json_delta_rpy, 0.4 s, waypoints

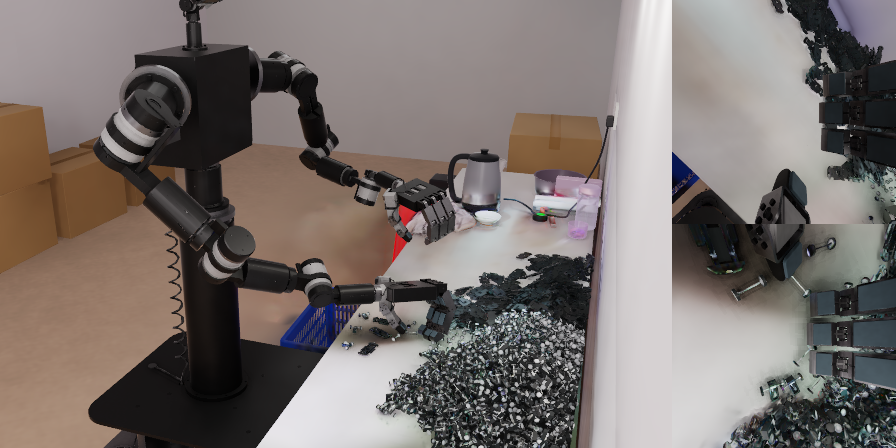R 561 -56 8, 5 -15 -99, -100 -4 -4, 35, tips -109 -66 130, -104 -105 127, -80 -125 131, -57 -144 124. L 486 291 126, 9 11 -99, 100 -2 9, 46, tips -109 63 133, -110 115 134, -86 134 134, -64 154 126. Camera 932 -1682 907, -32 88 -34, 94 34 0

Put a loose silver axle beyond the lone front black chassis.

{"right": {"position": {"x": -3.8, "y": -2.8, "z": 0.5}, "rotation": {"roll": -0.1, "pitch": -0.6, "yaw": 0.5}, "grip": 0.30, "thumb": {"thumb_x": -0.7, "thumb_y": -0.5, "thumb_z": -0.5}, "index": {"index_x": 0.4, "index_y": 0.6, "index_z": -0.6}, "ring": {"ring_x": 0.3, "ring_y": 0.4, "ring_z": -0.1}}, "left": {"position": {"x": 0.2, "y": 0.3, "z": 0.0}, "thumb": {"thumb_x": 0.2, "thumb_y": -0.1, "thumb_z": 0.1}, "index": {"index_x": -0.4, "index_y": 0.4, "index_z": 0.1}, "middle": {"middle_x": -0.3, "middle_y": 0.4, "middle_z": 0.1}, "ring": {"ring_x": 0.3, "ring_y": -0.4, "ring_z": -0.1}}}
